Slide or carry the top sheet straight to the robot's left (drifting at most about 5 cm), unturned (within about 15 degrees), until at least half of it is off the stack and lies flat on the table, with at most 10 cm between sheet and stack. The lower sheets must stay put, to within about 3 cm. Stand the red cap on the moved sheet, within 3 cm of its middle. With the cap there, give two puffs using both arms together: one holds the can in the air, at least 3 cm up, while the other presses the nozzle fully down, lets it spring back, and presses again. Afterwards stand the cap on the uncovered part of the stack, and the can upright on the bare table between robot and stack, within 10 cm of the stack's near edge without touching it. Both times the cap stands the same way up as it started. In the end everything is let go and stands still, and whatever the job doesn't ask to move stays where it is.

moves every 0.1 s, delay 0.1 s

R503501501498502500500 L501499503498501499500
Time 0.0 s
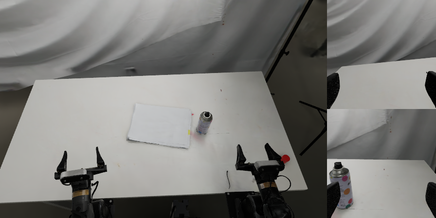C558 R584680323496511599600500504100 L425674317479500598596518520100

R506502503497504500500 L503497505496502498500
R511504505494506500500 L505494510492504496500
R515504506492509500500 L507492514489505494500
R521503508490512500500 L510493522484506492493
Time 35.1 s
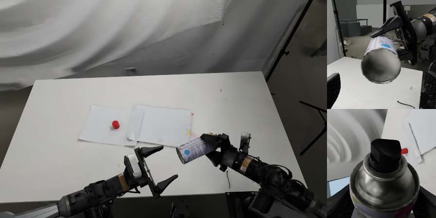C558 R533662319429532562515594469060 L504660302591501542542499409098

L502499501
L502499501
L502498501
L502499501
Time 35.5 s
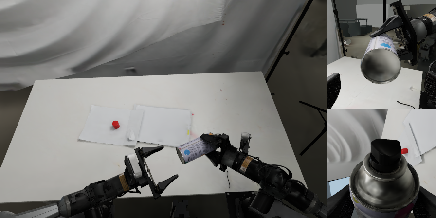C558 R533662319429532562515594469060 L505660302591501542542499409098

hold
hold
hold
hold
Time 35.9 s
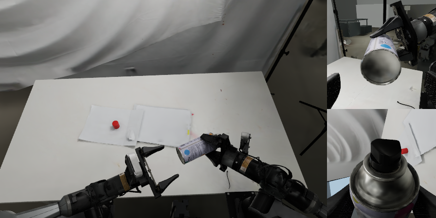C558 R533662319429532562515594469060 L505660303591502542542499409098

L505501503
L511502506
L522504512
L531505517
L523502513
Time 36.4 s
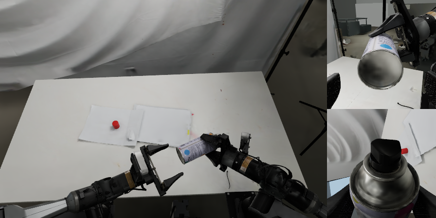C558 R533662319429532562515594469060 L510662305591502542542499409098

L523500513
L523500513
L521500512
L518499510
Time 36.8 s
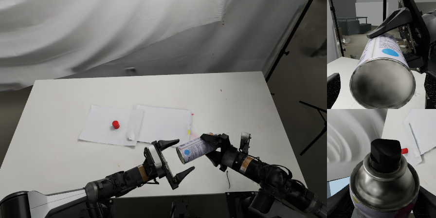C558 R533662319429532562515594469060 L519663310591503542542499409098

L516499508
L515499508
L513500507
L511500505
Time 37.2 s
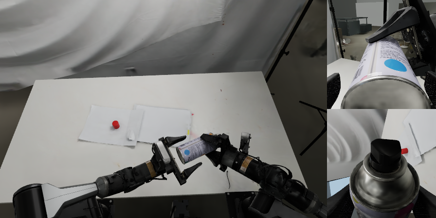C558 R533662319429532562515594469060 L525663313591503542542499409098

L509500504
L508499503
L507499503
L507499504
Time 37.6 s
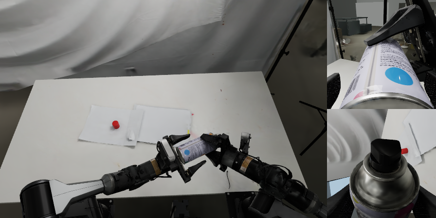C558 R533662319429532562515594469060 L528663314591503542542499409098

L506500503
L504499502
L503498501
R499499499 L503498501
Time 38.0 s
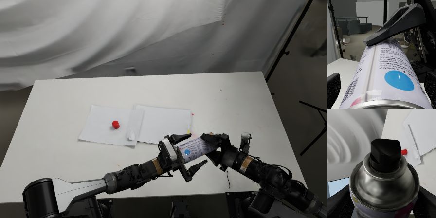C558 R534662319429532563516594470060 L529664315591503542542499409098

R499499499 L503497501
R498499499 L503497501501500500460
R498499499 L502498501501500500460
R498499499 L502498501501500500460
R498499499 L502498501500500500460
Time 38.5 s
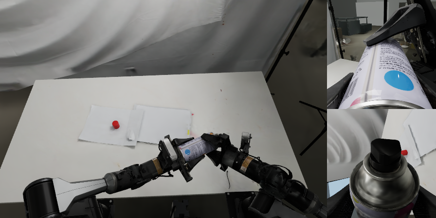C558 R534662319430532563516594470061 L529664315591503542542499409062

R498499498 L501498502500500500460
R498499498 L501498502500500500460
R498500498 L501498502500500500460
R498499498 L501498501
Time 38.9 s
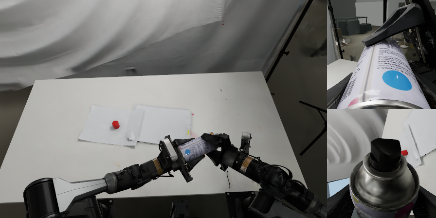C558 R534662319430532563516594470061 L529664315591503542542499409061

R498499498 L501498501
R498500498 L501498501
R498499498 L501498501
R498499498 L501498501
R498499498 L501498501
R498499498 L501498501
R498499498 L501498501
R498500498 L501498501
R498500498 L501498501
R498499498 L501498501
R498499498 L501498501
R498500498 L501498501
R498500498499500501520 L501498501
R498499498499500501520 L501498501
R498500498499500501516 L501498501
R501501502
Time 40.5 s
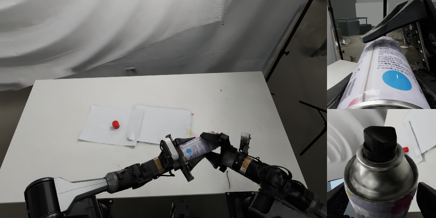C558 R533662318428532562514594468078 L530663315591503542542499409061

R502501502 L498502499
R501501502 L498502499
L498501499
L494501497
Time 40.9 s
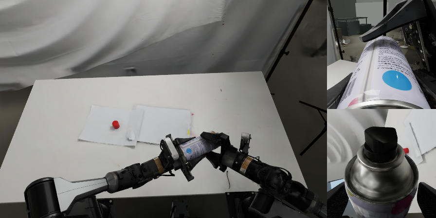C558 R533662319429531563514594469079 L530663315591503542542499409061

L490501495
L481499489
R500501500 L474497485
L469496482
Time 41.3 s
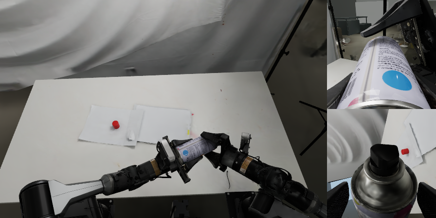C558 R533662319429531563514594469079 L526663313591503542542499409061

L467497481
R501500500 L467497480
L468498481
L475499486
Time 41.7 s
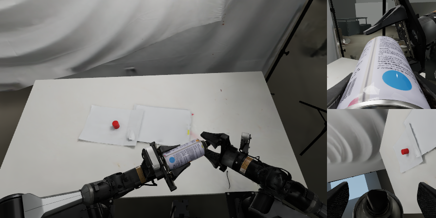C558 R533662319429531563514594469079 L515662307591503542542500409061

L481500490
R500500500509495492460 L490500494
R500500500519491484460 L495500496
R501500501532486471460 L498500498
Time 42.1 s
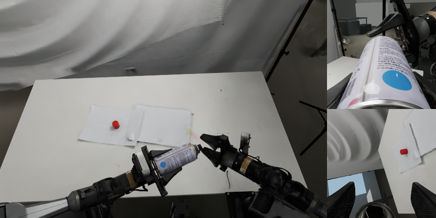C558 R533662318429532562520595475055 L510661304591503542542500409061

R501500501541482464460
R501500501547480459468
R501499501550478456487
R501500501551478456500
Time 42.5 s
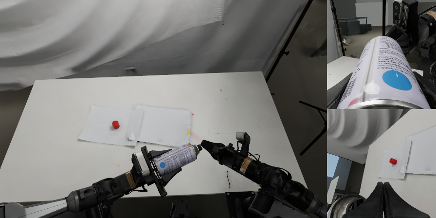C558 R533662319429531563555580522000 L509661304591503542542500409061

R501500501551477455500
R501500500544480461500
R500500500537483468500
R500500500521490481500 L506499502
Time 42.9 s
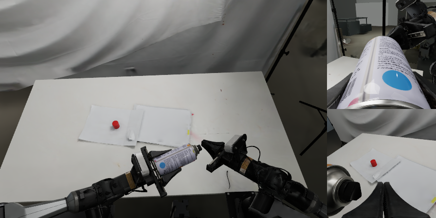C558 R533661319428531562569523568000 L509661304591503542542499409061

R501500501510495492500 L511498505
R501500501502499498500 L515497507
L516494508
L515493507
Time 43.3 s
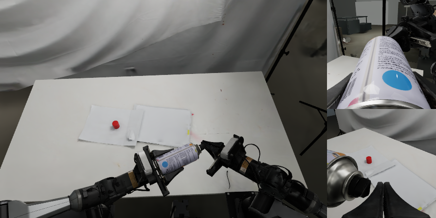C558 R533662318428531562566505575000 L512662305591504542542499409061

L513493506
L510493505
L509493505
R498499498 L511492506501500497490
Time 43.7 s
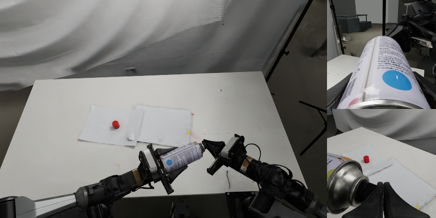C558 R534662319429532563568505574000 L514662306591505542542499409061

R498499498 L513489506502500497490
R498498498 L514488506502500497490
R496499496 L512488505502500497490
R495498495501497501500 L510488504502501497490
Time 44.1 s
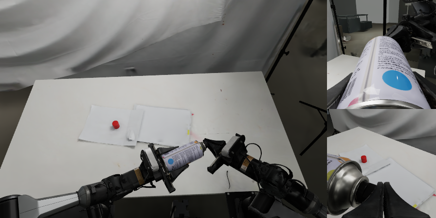C558 R535662321431532564569505572000 L516662307590505543543499410061

R494498494501496501500 L509488503502501497490
R494498494501496501500 L509488503502501496490
R494498494501496501500 L509488503502501497490
R493498494501496501500 L509488503502501497490
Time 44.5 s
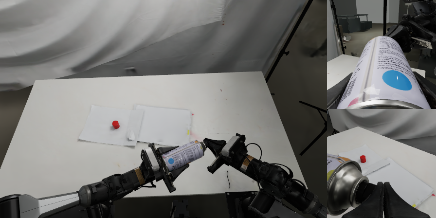C558 R535662321431532565569504572000 L516662307590505543543499410061

R493498493500496502500 L509488503502501497490
R493498493500496502500 L509488502502501497490
R493498494500496501500 L509488502502501497490
R493498493501496501500 L509488503502501497490
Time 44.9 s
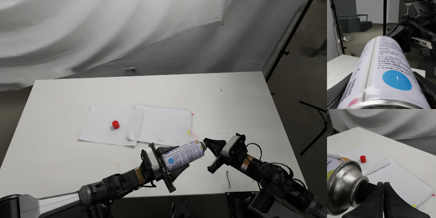C558 R535662321431532565569505572000 L516662307590505543543499410061

R493498493501496501500 L508488503502500497490
R493498493500497501500 L508488503502500497490
R493498493500497501500 L508488503502500497490
R493498493500496501500 L509488502502501497490
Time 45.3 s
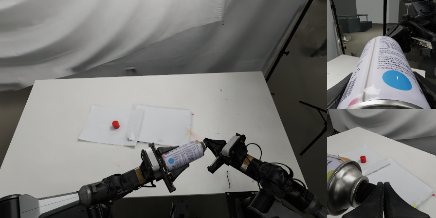C558 R535662321431532565569505572000 L516662307590505543543499410061

R493498494501496501500 L509488503502501497490
R493498494501496501500 L508488503502501497490
R493498493501496501500 L508488503502500497490
R493498493501496501540 L509488502502501497490
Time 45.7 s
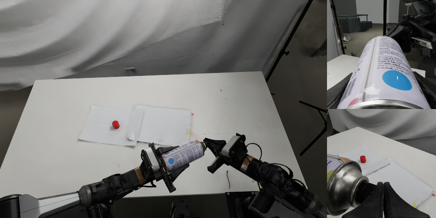C558 R535662321431532565569505572000 L516662307590505543543499410061

R493498493501496501540 L508488503502501497490
R493498493501496501540 L508488503502500497490
R488498488500493501540 L509488504502500497490
R485498485500491502540 L511488505502500497490
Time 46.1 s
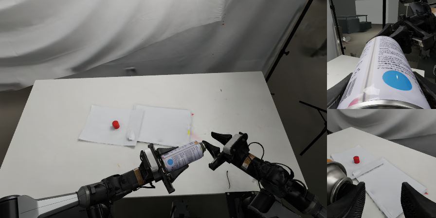C558 R539662324435533569574503568048 L515662306591505542542499409061

R481497483500490503538 L512487506502500497490
R478496481501488503524 L514486507502500497490
R476496480500487503512 L517486509501500497490
R475496479500487503506 L519486511
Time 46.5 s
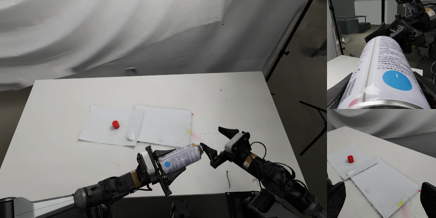C558 R541662325438533571576502565087 L513663304591504541541499409061

R476497480500487503506 L520486512
R476497480500488503506 L521487512
R477497480500488503505 L521487513
R477498481500488503505 L522487513
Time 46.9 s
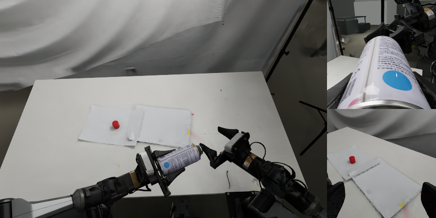C558 R540662324437533570575503566088 L512662304591504541541500409061

R478498481500488502505 L523488513
R478498481500488502505 L523488513
R478498481500488502505 L523488513
R478499481500488502505 L523488513
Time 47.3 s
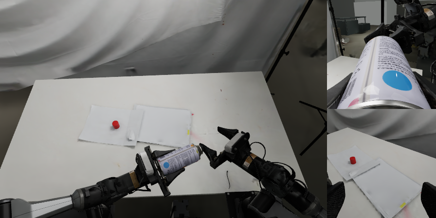C558 R540662324436532570575503566088 L512662304591504541541500409061

R478499481500489502505 L523488514
R479499481500489502505 L523489514
R479500481499489502505 L523489514
R479500481499489502505 L523489513
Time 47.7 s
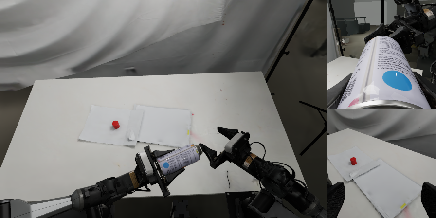C558 R540662324436532570575503566089 L512662304591503541541501409061

R479500481500489501505 L523489513
R478500481500488501505 L523489513
R478500481499488502505 L523489513
R478499481500488502505 L523489513
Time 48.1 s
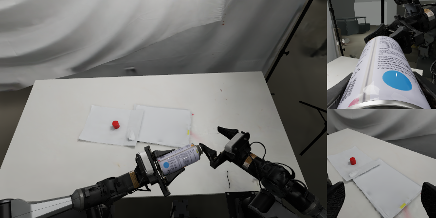C558 R540662324436532570575503566089 L512662304591503541541501409061

R478499481500488501505 L523489513
R478499481500488501505 L523489513
R478499481500488502505 L523489513
R478500481500488502505 L518489511
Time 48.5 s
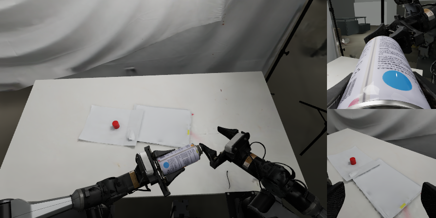C558 R540662324436532570575503566089 L512662304591503541541501409061

R479500481500488501505 L512490508
R479499481500489501505 L500492502
R479500481499489502505 L488493497
R480500482499489502460 L485494496
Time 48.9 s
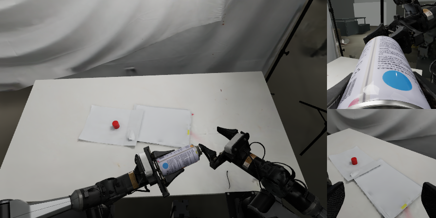C558 R539661323435531569573503568090 L511662303591503540540501409061

R484501486499492501460 L486495498
R491502492499495500460 L492497501
R499501500500500500460 L495499502
R503500504500502500460 L498500503
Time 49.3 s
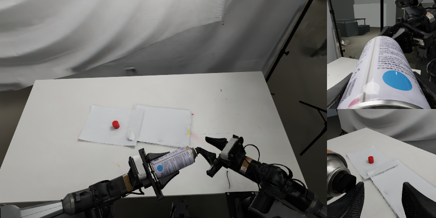C558 R532661318427531560565506576034 L508661301591502541541500409061

R503500504500502500475 L499500502
R503500504500502500494 L503500504
R503500503 L508499506
R502500501 L515497509
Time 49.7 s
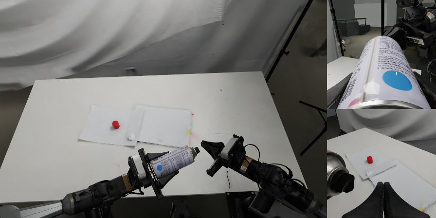C558 R533661318427531561566506575000 L507661302591502541541500409061

L519494510
L516493508
L514493507
L513494507
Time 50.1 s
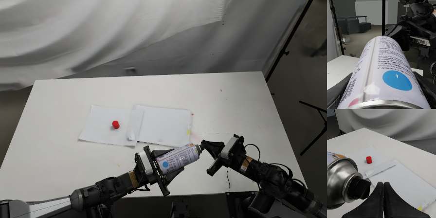C558 R533661319428531562566506575000 L512662304591504542542499409061

L513493507
L512493506
L510493504
R498500498 L510492504
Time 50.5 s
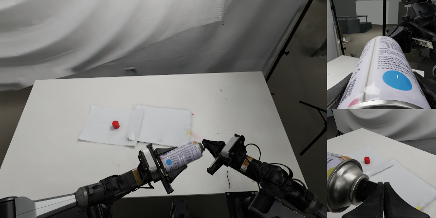C558 R534661320429531563568506574000 L514662306591504542542499409061

R498500498 L512491504
R497500497 L514490505
R496500496 L513490504502501498490
R495500494500497500500 L511490504
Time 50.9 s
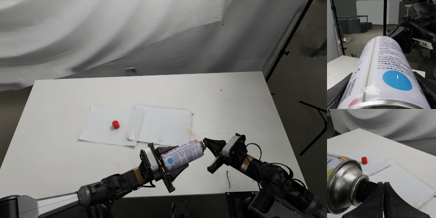C558 R535661321430531564569505572000 L515662307590504543543499410061

R494500493500496500500 L509490503502501498490
R493500493500496500500 L509490502502501498490
R493500493500496500500 L509491502502501498490
R493500493500496500500 L509491502
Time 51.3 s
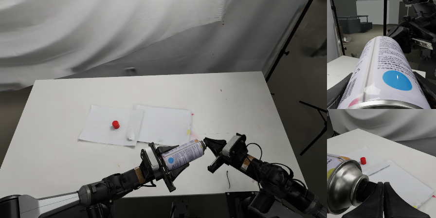C558 R535661321431531565570505572000 L516662307590504543543499410061

R493500493500496500500 L508491502
R493500493500496500500 L508491502502501498490
R493500492500496500500 L508491502502501498490
R493500492500496500500 L508491502502501497490
